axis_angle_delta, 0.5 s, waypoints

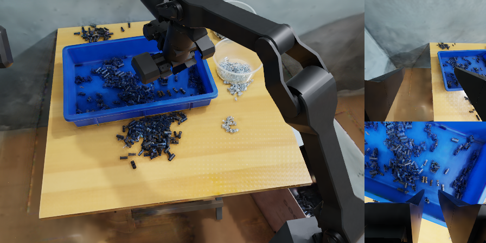R 428 -43 97, 23 15 -96, 40 -92 -5, 22. L 351 309 296, 79 -1 -62, -1 -100 0, 85. Camera -118 15 696, 56 -9 -83, -15 -99 1

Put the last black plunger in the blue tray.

right position: -4.4 -2.7 5.1; rotation: -0.04 0.31 0.95 0.2; gripper: 4.5
left position: 0.0 0.0 0.0; rotation: 0.89 -0.46 -0.03 0.1
